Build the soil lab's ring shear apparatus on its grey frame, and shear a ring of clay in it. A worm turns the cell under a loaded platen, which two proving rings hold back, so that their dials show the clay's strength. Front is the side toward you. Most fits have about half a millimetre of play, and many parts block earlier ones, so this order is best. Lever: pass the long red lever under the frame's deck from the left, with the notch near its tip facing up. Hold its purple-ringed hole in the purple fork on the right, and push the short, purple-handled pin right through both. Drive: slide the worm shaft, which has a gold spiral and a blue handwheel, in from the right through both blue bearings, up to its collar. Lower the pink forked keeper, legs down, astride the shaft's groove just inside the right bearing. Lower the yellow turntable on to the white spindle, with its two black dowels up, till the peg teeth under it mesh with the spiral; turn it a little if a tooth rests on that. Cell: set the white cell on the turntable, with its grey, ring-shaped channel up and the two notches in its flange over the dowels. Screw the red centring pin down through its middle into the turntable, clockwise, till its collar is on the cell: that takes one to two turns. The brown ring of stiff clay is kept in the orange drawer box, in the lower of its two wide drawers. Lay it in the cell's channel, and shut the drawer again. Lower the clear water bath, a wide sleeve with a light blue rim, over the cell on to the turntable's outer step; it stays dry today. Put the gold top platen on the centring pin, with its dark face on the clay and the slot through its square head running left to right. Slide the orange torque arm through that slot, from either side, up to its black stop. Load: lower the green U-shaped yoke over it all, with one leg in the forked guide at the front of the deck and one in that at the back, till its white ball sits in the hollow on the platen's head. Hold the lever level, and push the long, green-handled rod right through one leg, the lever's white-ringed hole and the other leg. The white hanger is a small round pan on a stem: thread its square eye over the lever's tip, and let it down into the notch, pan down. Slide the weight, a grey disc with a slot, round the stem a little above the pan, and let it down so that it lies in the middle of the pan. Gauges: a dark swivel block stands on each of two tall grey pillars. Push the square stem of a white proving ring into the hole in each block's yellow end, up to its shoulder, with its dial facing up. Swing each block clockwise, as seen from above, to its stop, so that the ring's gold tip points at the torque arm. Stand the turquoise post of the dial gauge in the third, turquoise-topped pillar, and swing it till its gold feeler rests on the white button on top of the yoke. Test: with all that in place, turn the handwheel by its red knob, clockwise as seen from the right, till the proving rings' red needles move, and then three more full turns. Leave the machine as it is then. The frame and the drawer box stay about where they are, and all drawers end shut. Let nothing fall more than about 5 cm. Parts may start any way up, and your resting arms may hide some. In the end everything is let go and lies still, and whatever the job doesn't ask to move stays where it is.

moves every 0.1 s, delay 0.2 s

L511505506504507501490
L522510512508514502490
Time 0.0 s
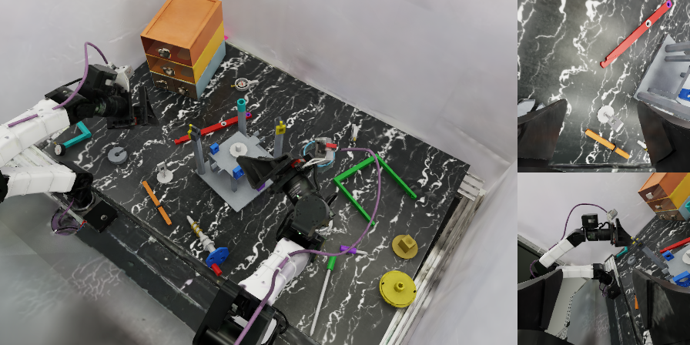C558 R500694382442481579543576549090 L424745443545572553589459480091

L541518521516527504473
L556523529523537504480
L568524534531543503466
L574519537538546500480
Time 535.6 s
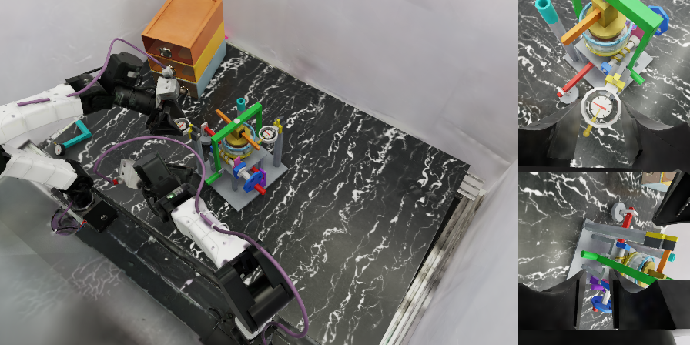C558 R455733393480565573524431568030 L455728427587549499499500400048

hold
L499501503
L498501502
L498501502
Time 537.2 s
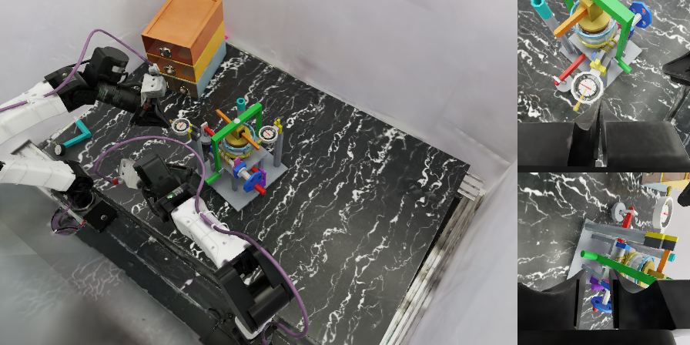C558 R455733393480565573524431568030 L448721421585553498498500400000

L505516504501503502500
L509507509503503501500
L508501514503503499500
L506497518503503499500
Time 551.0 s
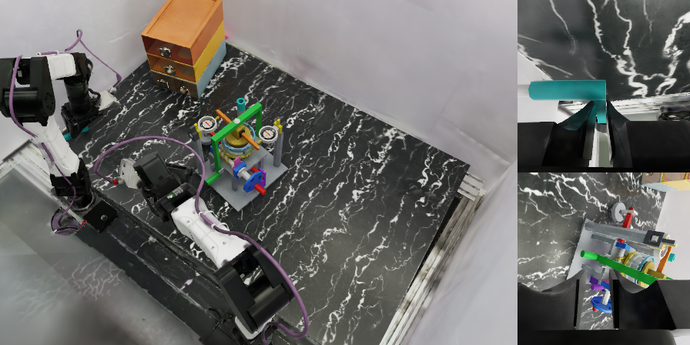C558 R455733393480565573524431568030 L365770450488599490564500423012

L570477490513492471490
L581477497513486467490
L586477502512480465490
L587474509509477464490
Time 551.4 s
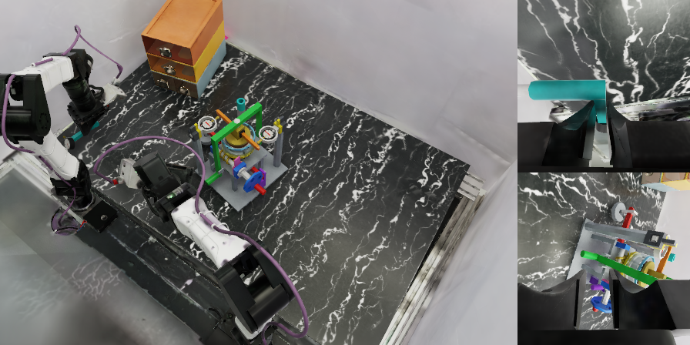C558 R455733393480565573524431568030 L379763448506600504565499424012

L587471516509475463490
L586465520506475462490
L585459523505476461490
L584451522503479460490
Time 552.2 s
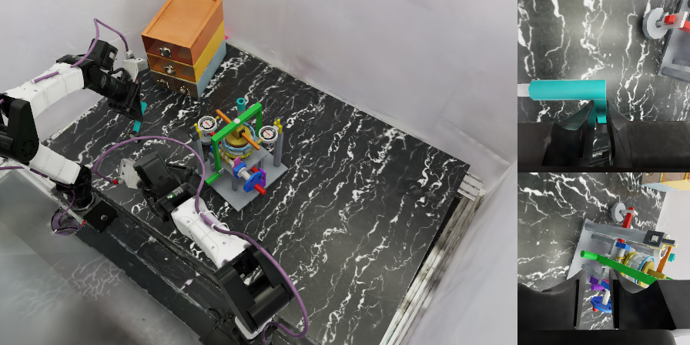C558 R455733393480565573524431568030 L422748452553581525579462452012

L577419510498496459490
L576416504496500459490
L575416501495503460490
L576420496492507461490
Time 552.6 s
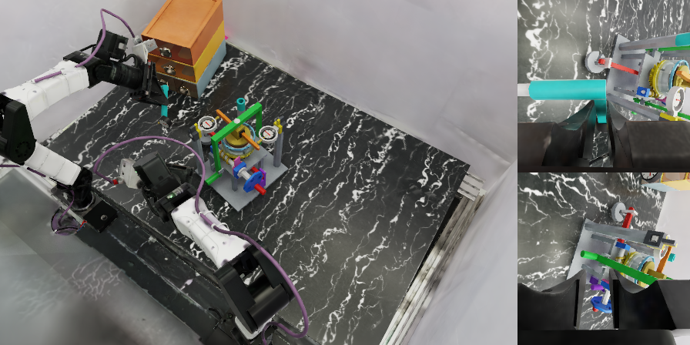C558 R455733393480565573524431568030 L442733454573562529568437462012

L576422492489510462490
L577426487486513462490
L576429482483515463490
L571437478481517465490
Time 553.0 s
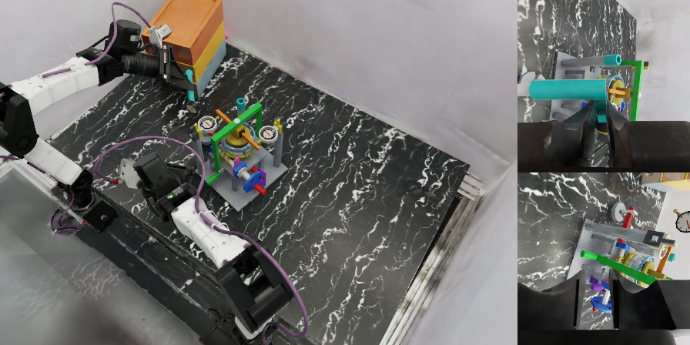C558 R455733393480565573524431568030 L462717452589541520545416470012

L566443475480518468490
L553451476482516473490
L542456477485515476490
L527464482491511480490
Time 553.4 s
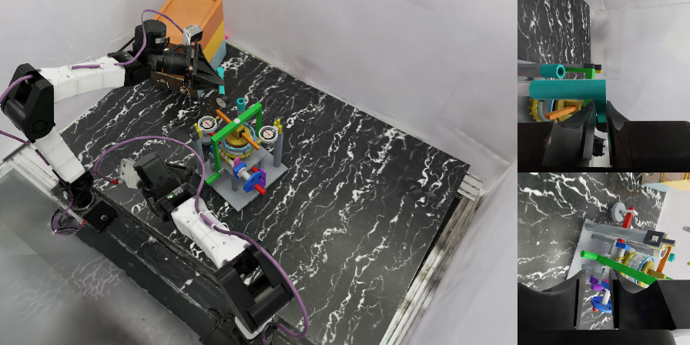C558 R455733393480565573524431568030 L483709447598521502521403489012

L517472486496509483490
L509481491500506486490
L505489493503504489490
L503494494504504491490
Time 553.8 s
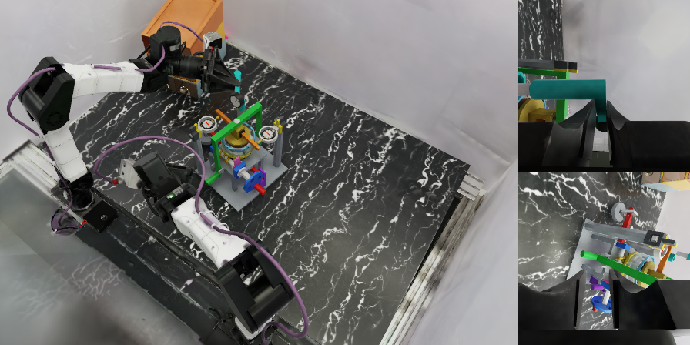C558 R455733393480565573524431568030 L492706443599509492509400504012

L502498493504503493490
L502498494504503494490
L501498493504503494490
L501495494504503494490
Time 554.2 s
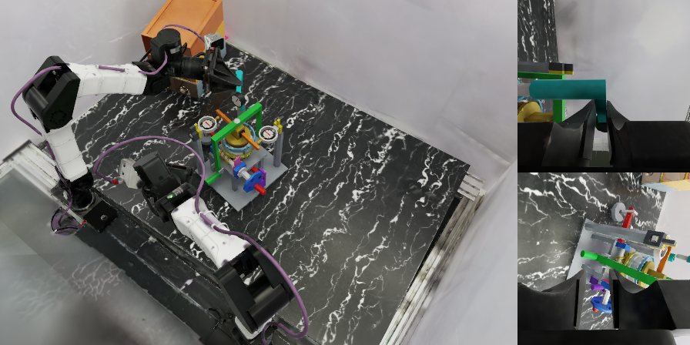C558 R455733393480565573524431568030 L492706443599505491505400504012

L501495494504503495490
L502495494504503495490
L502495494504503495490
L502495494504503495490
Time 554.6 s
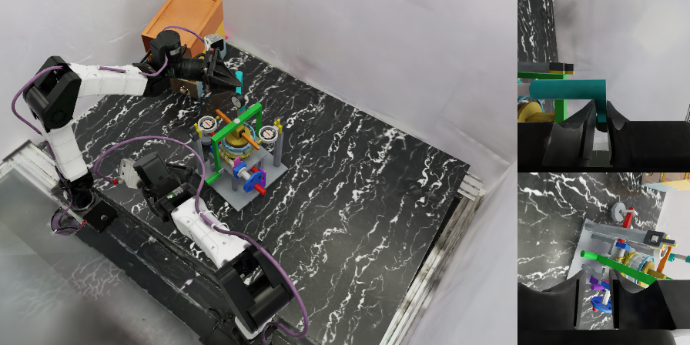C558 R455733393480565573524431568030 L492706443600504491504400504012

L501495494503503496490
L500495496503502496490
L500495498502501497490
L500497500
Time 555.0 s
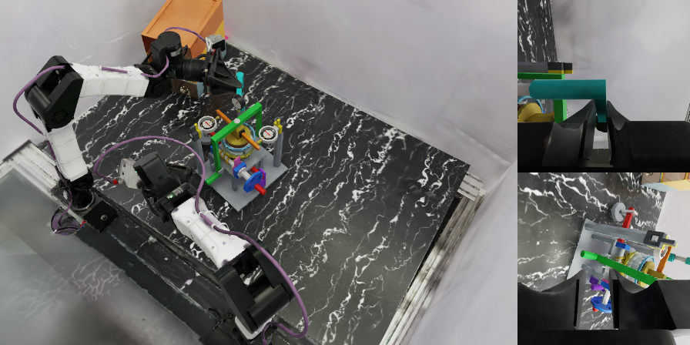C558 R455733393480565573524431568030 L493706442599502489502400502012

hold
hold
hold
hold
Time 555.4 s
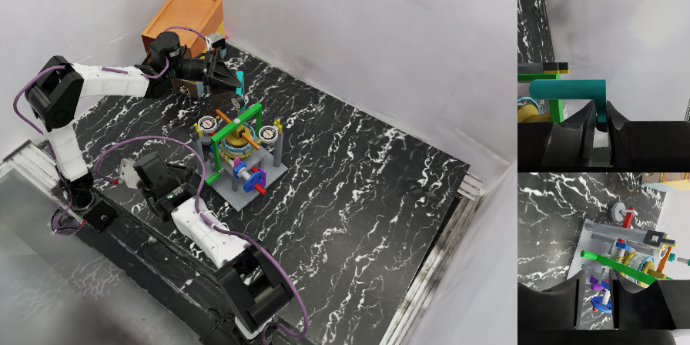C558 R455733393480565573524431568030 L493705441599499488499400500012

L500502501
L500503500499499501490
L500504500
L500504500498498501490
L500502500
L500501501
L500500502
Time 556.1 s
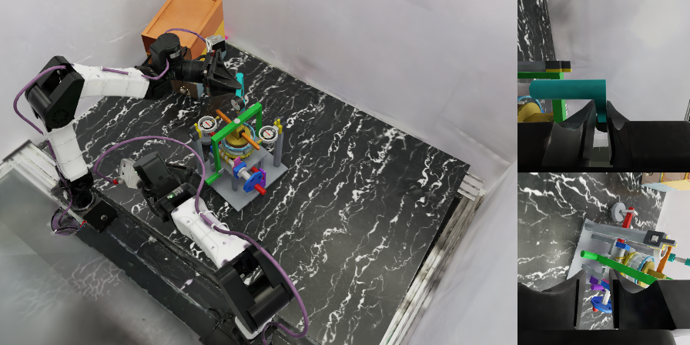C558 R455733393480565573524431568030 L493707441599501488501400502012

L500501502
L500502502
L501503502
L501504502
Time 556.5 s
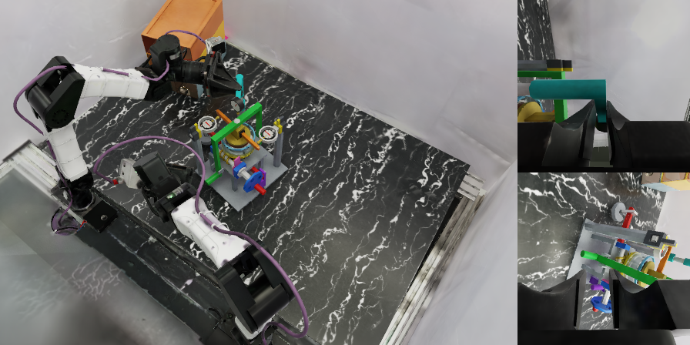C558 R455733393480565573524431568030 L492707441599500488501400502012

L501505502
L500506502
L500506501
L500507501
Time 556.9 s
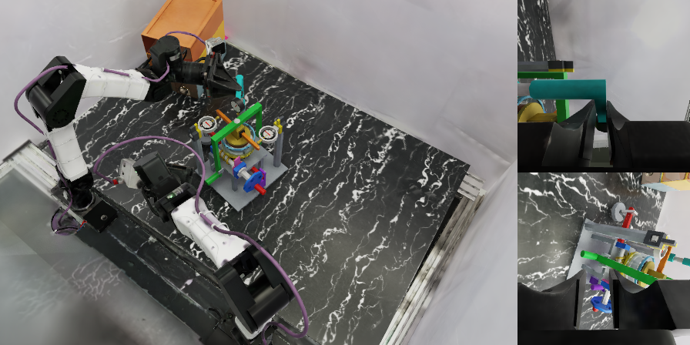C558 R455733393480565573524431568030 L492708441599500489500400501012

L500508501
L500509501
L500508501
L500508501
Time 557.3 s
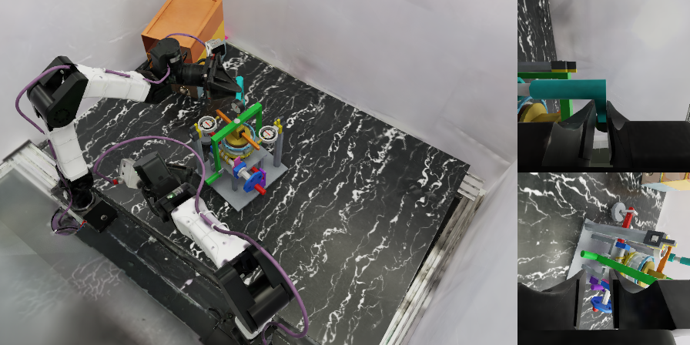C558 R455733393480565573524431568030 L492709441599500489500400501012

L500508501
L500505501
L500502501
hold
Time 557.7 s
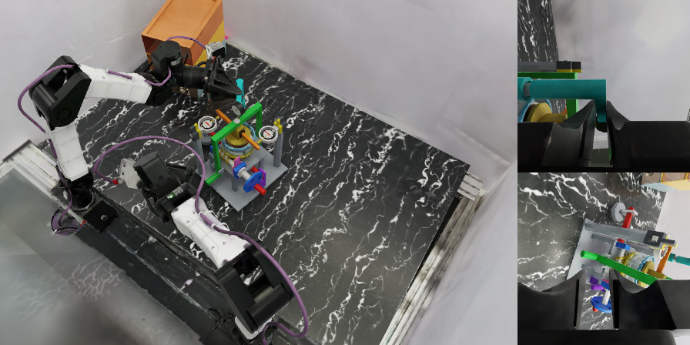C558 R455733393480565573524431568030 L493712441599500489500400502012

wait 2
L500501501
L500502500500501500490
L499503500
L499503500
L499503500501502500490
L499503501
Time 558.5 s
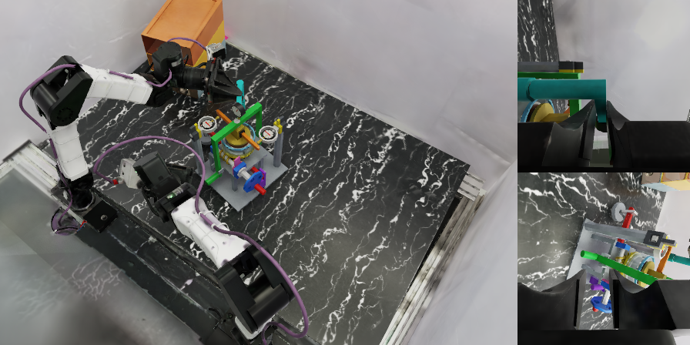C558 R455733393480565573524431568030 L493713441599500489501400502012

L499503500
L499503501
L499503501
L499503501
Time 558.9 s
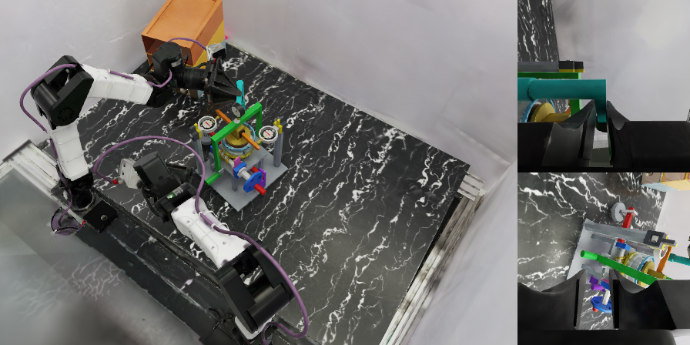C558 R455733393480565573524431568030 L493713441599500489500400502012

L500502501
L500502500
hold
hold
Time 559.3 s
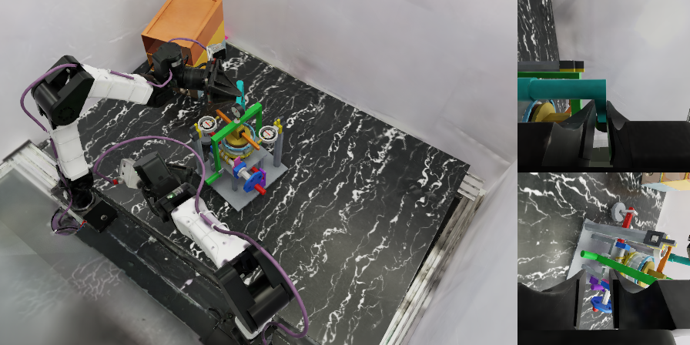C558 R455733393480565573524431568030 L492713441599500488500400502012

R510504496499502501500
R520508492497503502500 L500501500500502501490
R533511487494504505505
R541511482493504508505 L500501499500502501490
R539508480493504510500
R537508480492503512505 L500501500500501501515
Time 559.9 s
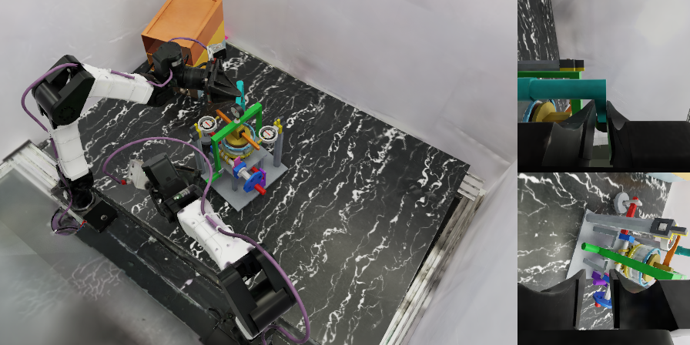C558 R461735393483566573527432568033 L492713441599500486500400501012

R536510480491503514505 L500501501500500501515
R538513481489503516500 L500501501500500501514
R526512482491501513500 L500498502
R523514484491501512500 L500495502
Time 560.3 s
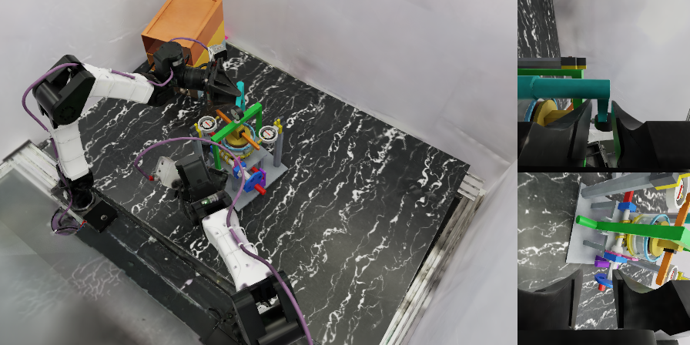C558 R476735390482567572539438568039 L492714440599501485502400502025

R523517486490501512500 L500495502502499498500
R528519487489502512500 L501494501
R534522491489504513505 L501495501
R529524493489503515505 L500495501
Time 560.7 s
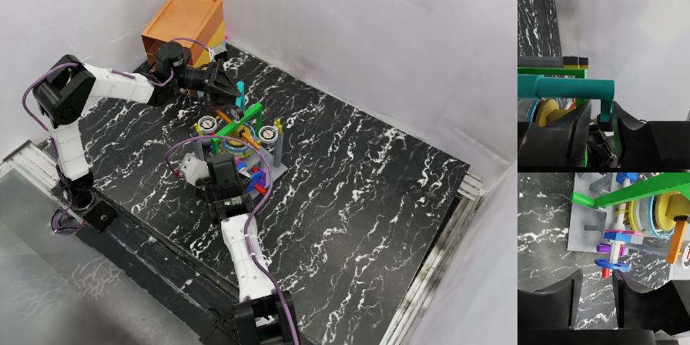C558 R488737388480569570550446568039 L492715440599502484503400502026

R515522494490499512500 L500496501
R510524500491498514500 L490497504
R505523505492497517500 L480497507
R504518511495497519500 L473496506503500499500
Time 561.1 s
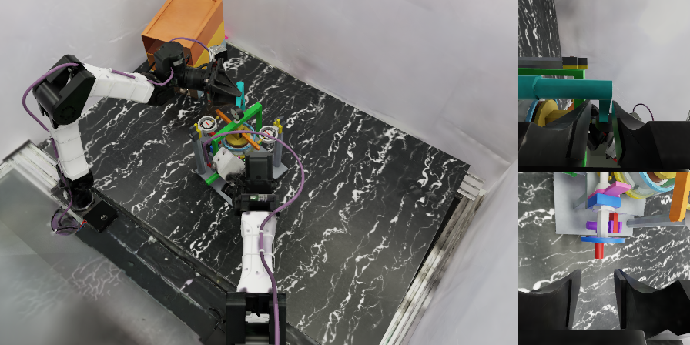C558 R501741389480572567562457565043 L492714441599502484502400502026

R504511517499498519500 L468496504503499500500
R495499516503496515500 L468491489508500500500
R489490514505495511500 L470486477511500501500
R489487511505495507500 L469486468515499503500
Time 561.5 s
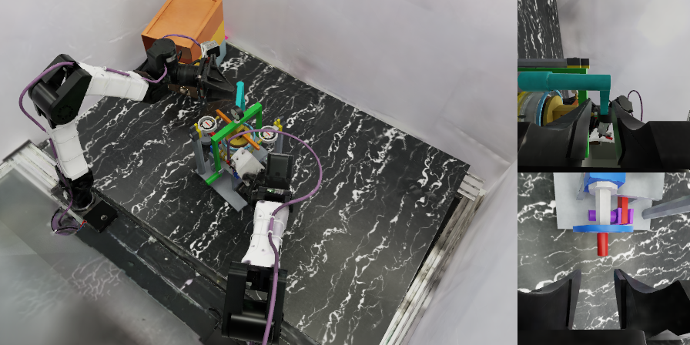C558 R506749390472574561569472566043 L487714444599501487501400500026

R490488508504496505500 L468489465516498505500
R492491506503497505500 L471496468515497506500
R492493505503497504500 L475505473513497508500
R493494504502498504500 L480513479509497509500
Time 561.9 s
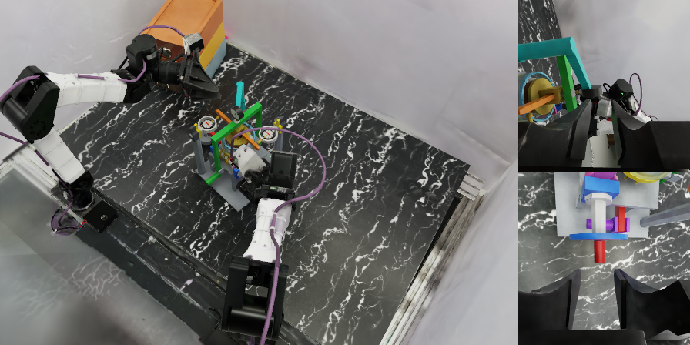C558 R505748392468571562569473567043 L478704436599501488499402482026

R496495503501499503500 L484518482506497509500
R497498502 L486519484504498509500
R499500500 L489518486503498507500
R500502499 L490516488502498507500
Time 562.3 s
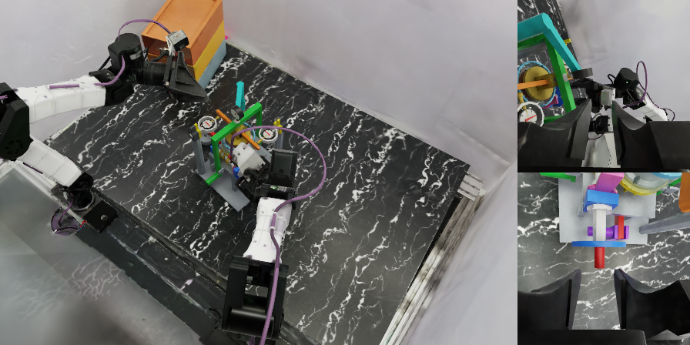C558 R503746393464569563568473568043 L472701430599504491501405468026

R501502498 L491516489501499506500
R501502498 L491515489501499506500
R501502498 L491514489501499505500
R501502498 L492514489501499505500
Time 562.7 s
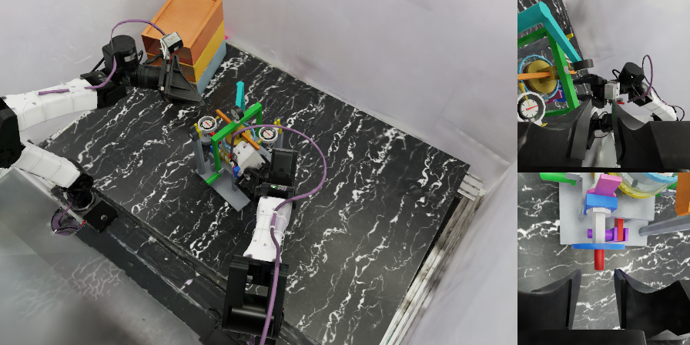C558 R503746393463568563569474568043 L469701427599507493504407462026

R501502498 L493513491499499505500
R501502498 L496514494498499505500
R501502498 L497515496497499505500
R501502498 L498515496497500504500
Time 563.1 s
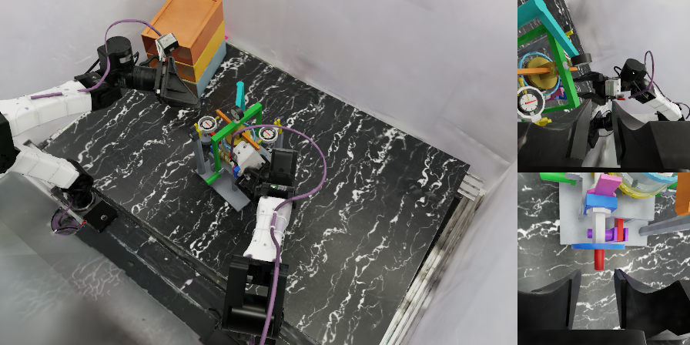C558 R503746393463568563569474568043 L467701425599508494505409459026

R501502498 L498513496497500504500
R501502499 L498513495497500503500
R500502499 L498511496497500503500
R500502498 L499508497498500502500
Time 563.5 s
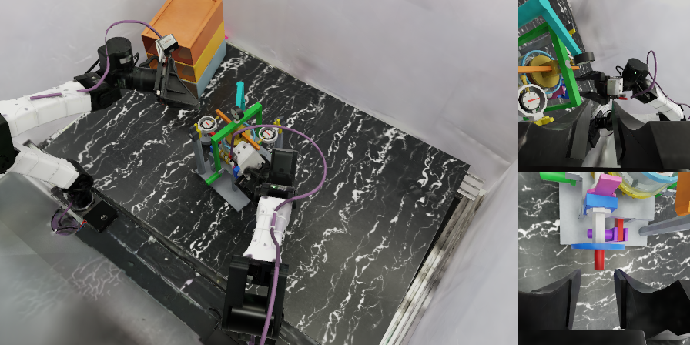C558 R503746393463568563569474568043 L467702425599510494506409459026

R500502499 L499502499
R500502499
R500502499
R501502499
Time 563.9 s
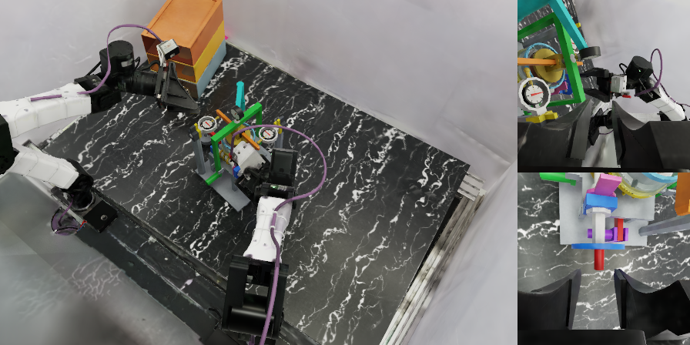C558 R503746393463568563569474568043 L467705424599512494509408461026

R500502499
R500501499
R500510503
R500516505
R499518507
R499518508
R499512510503499500500
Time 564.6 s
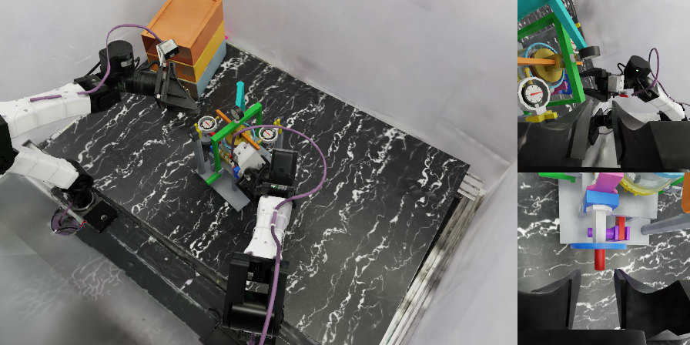C558 R503749393464570562569476568043 L467705424599512494509408461026

R499509510504499500500
R498509509504499500500
R497507508503499500500
R497507508503499500500
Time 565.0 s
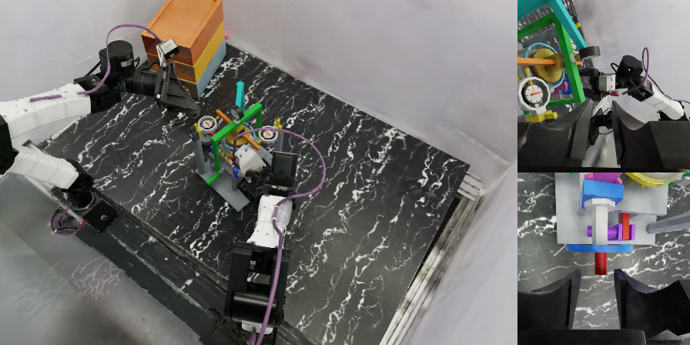C558 R504753395464570561569476568043 L467705424599512494509408461026

R497506508503499500500
R498507508503499500500
R498505506
R498503505
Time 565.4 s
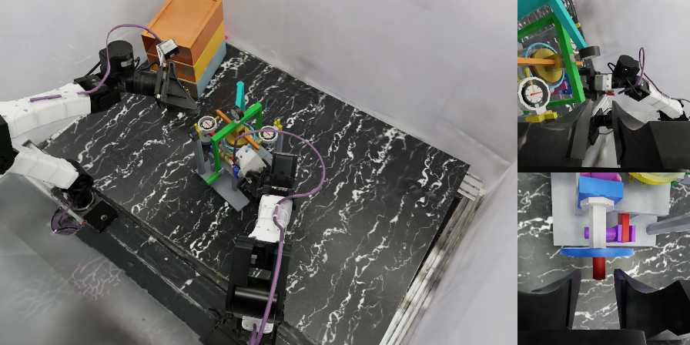C558 R504756396464570562569476568043 L467705424599512494509408461026

R497501504
R497500503
R497501502
R497501502
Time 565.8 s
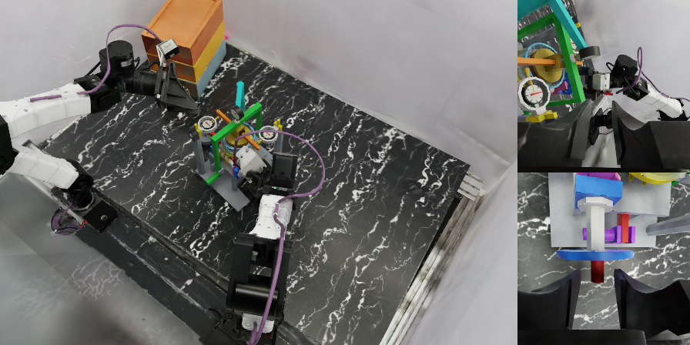C558 R504757397464570562569475568043 L467705424599512494509408461026

R497500502501500500495
R497499502501500500495
R498499501500500500490
R500500499500500500490
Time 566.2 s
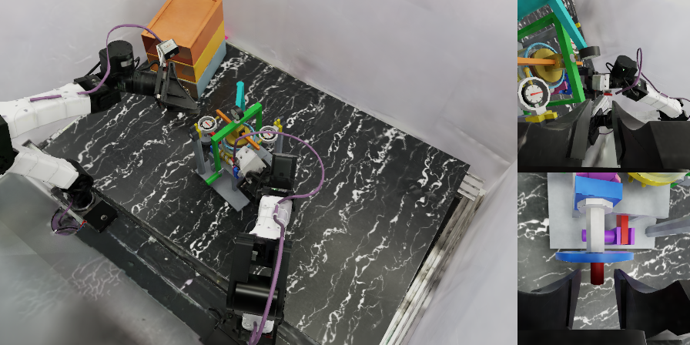C558 R503757397464569563569474568042 L467705424599512494509408461026

R501501499500500500490
R501500499500500500490
R501500499500500500490
R501499500500500500490
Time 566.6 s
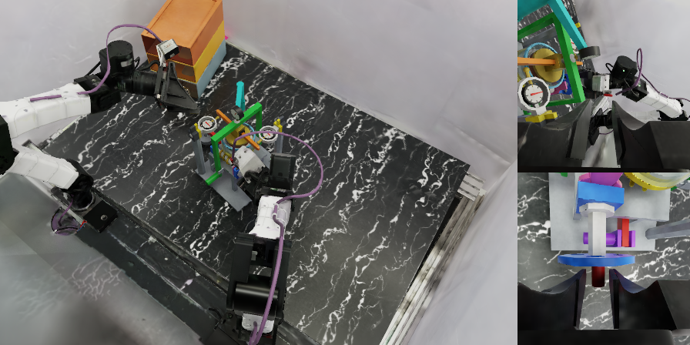C558 R503757397463568563569474568029 L467705424599512494509408461026

R501499500500500500490
R501499500500500500491
R500499500500500500492
R500499500500500500493
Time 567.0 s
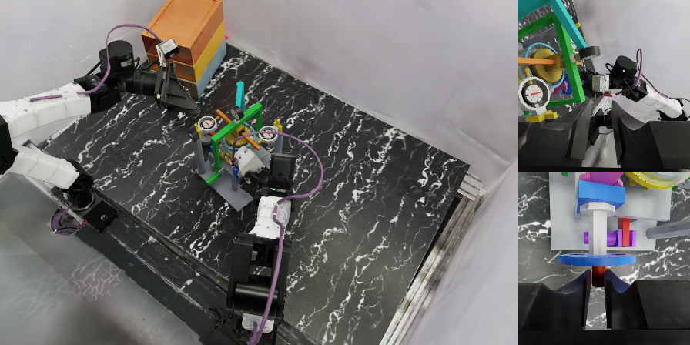C558 R503757397463568563569475568016 L467705424599512494509408461026

R500499500500500500495
R500499500500500500495
R500499500500500500505
hold
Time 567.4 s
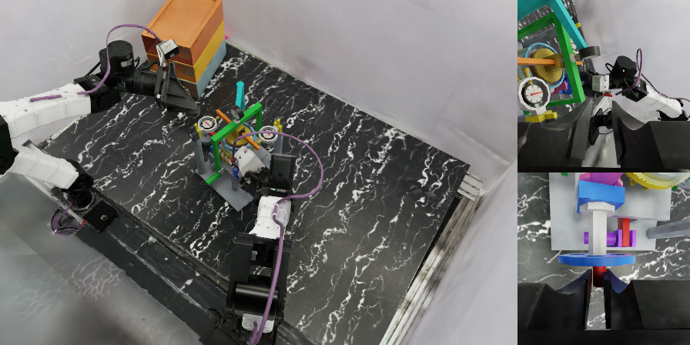C558 R503757397463568563569475568015 L467705424599512494509408461026

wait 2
R497502497
R495504495
R492504492
R490504489
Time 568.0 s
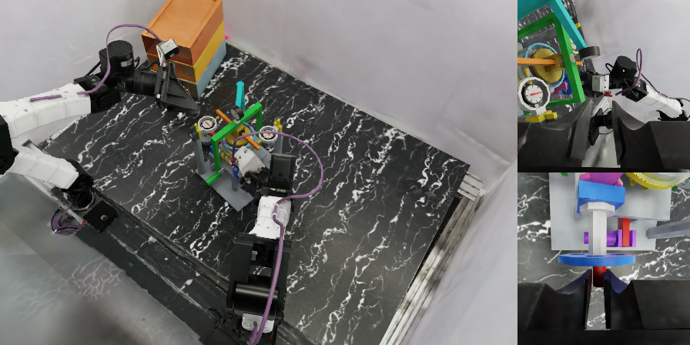C558 R503757397463568563569474568015 L467704424599512494509408461026

R488502487
R488499487
R489496487
R489493488
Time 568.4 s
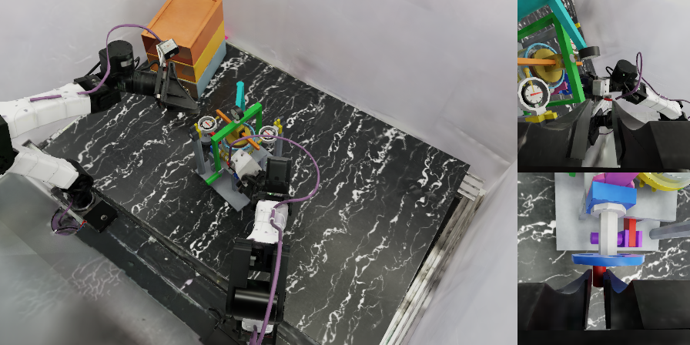C558 R501757396464568564569473568015 L467704424599512494509408461026

R490490489
R492488490
R494486492
R495485494
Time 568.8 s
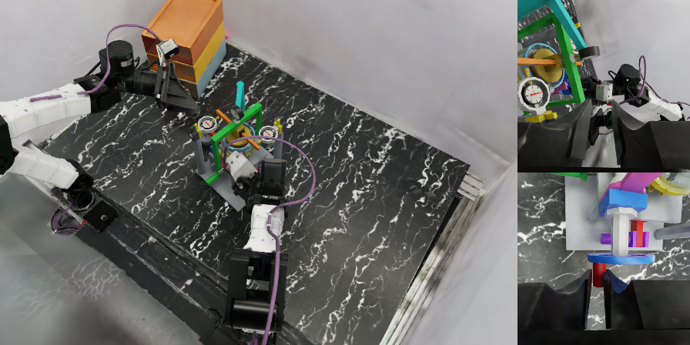C558 R498755393464569563569474568015 L467704424599512494509408461026

R497483497
R499482498
R501480500
R502479502
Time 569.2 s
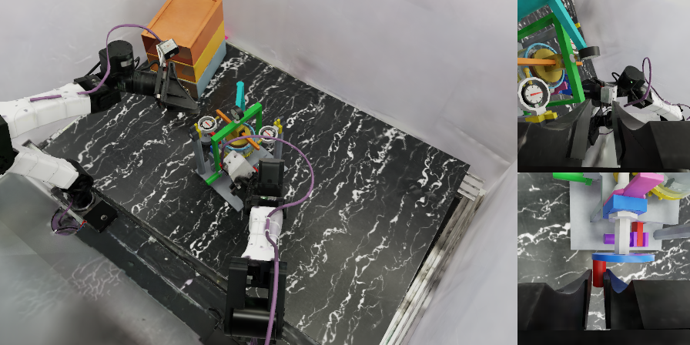C558 R497753392464569563569474568015 L467704424599512494509408461026

R505478504
R506478507
R507480508
R508484509
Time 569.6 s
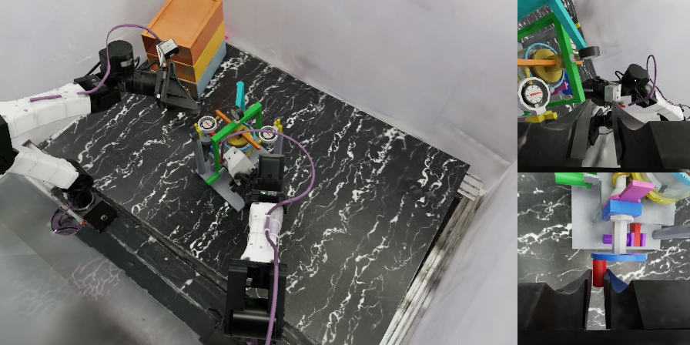C558 R497750392463570562569476568015 L467704424599512494509408461026

R509488509
R507491508
R505492507
R504493506
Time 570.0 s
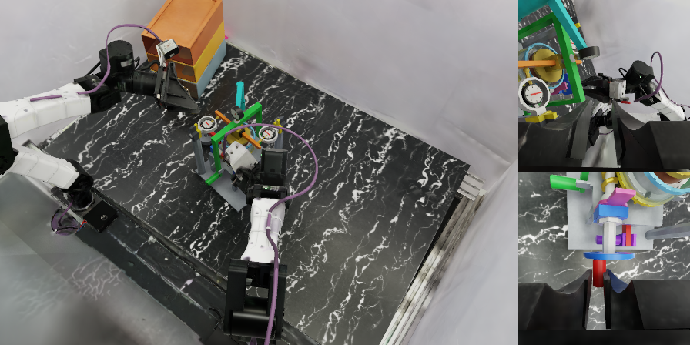C558 R499746393463569562569476568015 L467704424599512494509408461026

R504493506
R504493506
R504493506
R504494505
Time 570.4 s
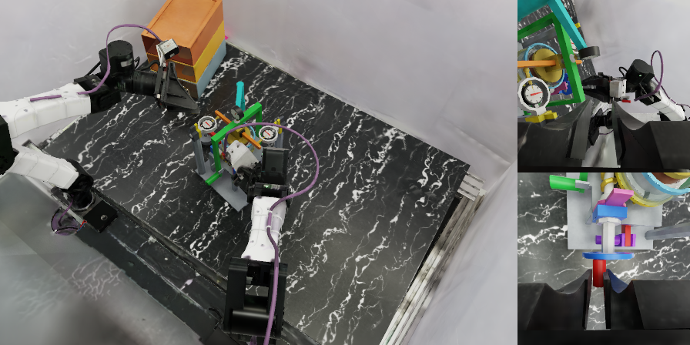C558 R499746393463569562569476568015 L467704424599512494509408461026

R502496503
R500498501
R499498501
R499498501
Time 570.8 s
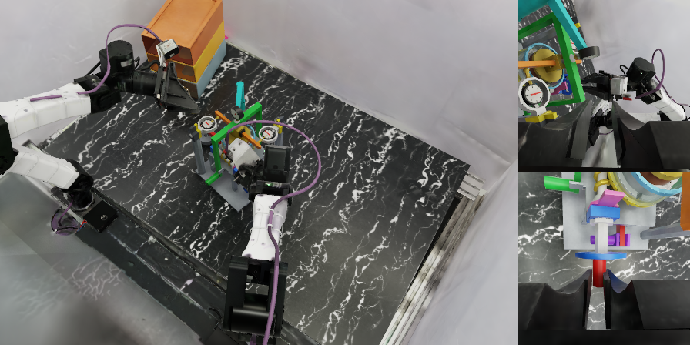C558 R500745394464569563569475568015 L467704424599512494509408461026

R499498501
R499498501
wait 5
R501499503
R504499505
R507498508
R508498509
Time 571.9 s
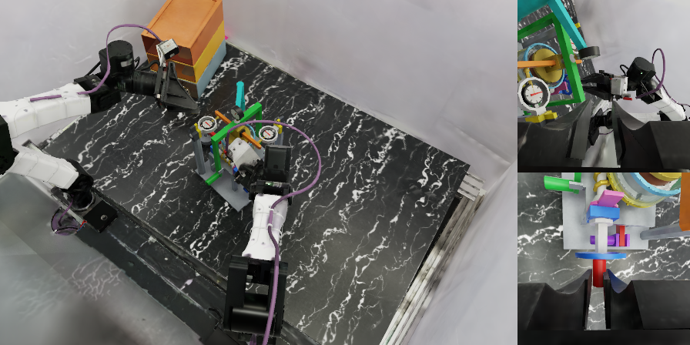C558 R500745395463569563569475568015 L467704424599512494509408461026

R509500509
R509502509
R510504510
R510506510
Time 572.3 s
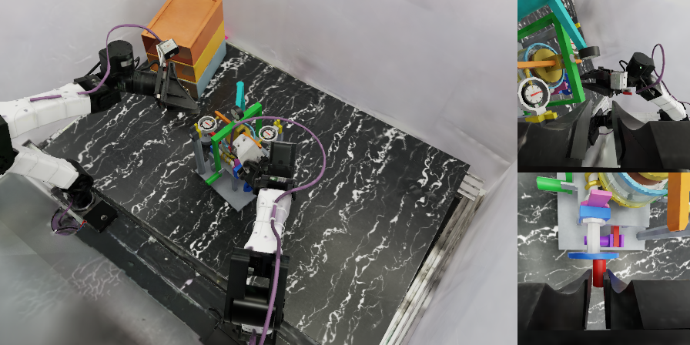C558 R502745397462569562569476568015 L467704424599512494509408461026

R510509510
R509511510
R508513509
R508515508
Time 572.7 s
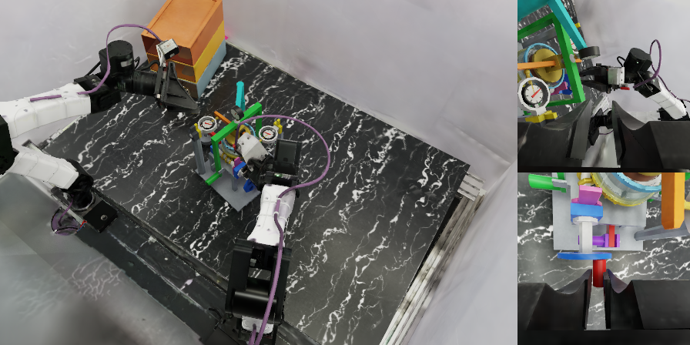C558 R504746399461569562569477569015 L467704424599512494509408461026

R506517506
R504518505
R503520503
R501522502502501498500
